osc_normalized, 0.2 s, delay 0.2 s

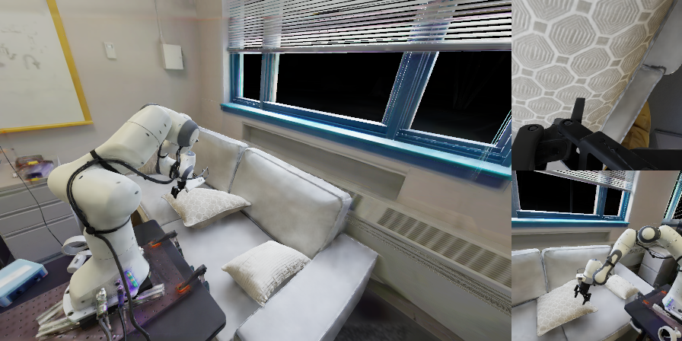R 413 524 255, -10 34 -94, -96 -27 1, 85. Camera -9 -603 998, 62 65 -44, 73 -68 4

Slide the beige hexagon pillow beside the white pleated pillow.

[0.088, 0.206, -0.073, 0.067, -0.009, -0.243, -1.00]
